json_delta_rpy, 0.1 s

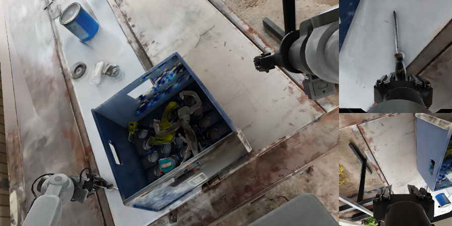R 487 -293 292, 67 2 -74, 19 96 20, 49. L 624 456 21, 31 5 -95, -58 80 -15, 32. Camera 120 -111 863, 57 16 -81, -40 -81 -44

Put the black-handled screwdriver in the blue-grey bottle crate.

{"right": {"position": {"x": 0.3, "y": 1.4, "z": -0.8}, "rotation": {"roll": 0.0, "pitch": 0.2, "yaw": 0.1}, "grip": 0.55}, "left": {"grip": 0.00}}
